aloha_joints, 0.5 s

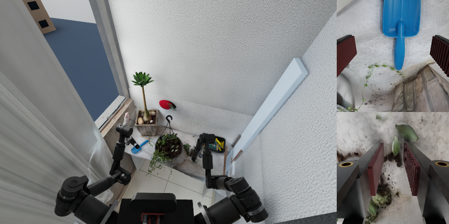R joints -68 97 116 -109 1 126 130, 439 -286 18, 0 0 -100, -79 61 0, 24. L joints 29 110 -106 -86 10 124 -156, 527 252 110, 19 -13 -97, 71 70 5, 84. Camera -128 -46 1254, 68 0 -73, 1 -100 1
[0.499, 1.912, -1.859, -1.508, 0.179, 2.161, -2.729, 0.98, -1.180, 1.698, 2.022, -1.896, 0.017, 2.195, 2.262, 0.28]

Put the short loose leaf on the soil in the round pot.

[0.499, 1.912, -1.859, -1.508, 0.179, 2.161, -2.729, 1.00, -1.183, 1.694, 2.022, -1.894, 0.025, 2.193, 2.265, 0.09]
